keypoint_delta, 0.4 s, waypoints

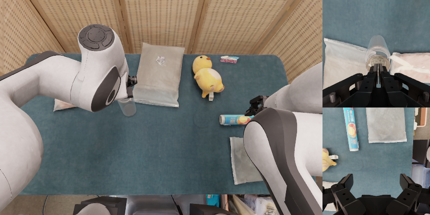R 280 546 148, 0 100 2, -5 2 -100, 85. L -128 625 319, -3 99 16, -99 0 -17, 2. Camera 866, 3 93 37, 100 -3 0

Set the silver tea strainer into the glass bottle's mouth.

L500517502504500500496500498
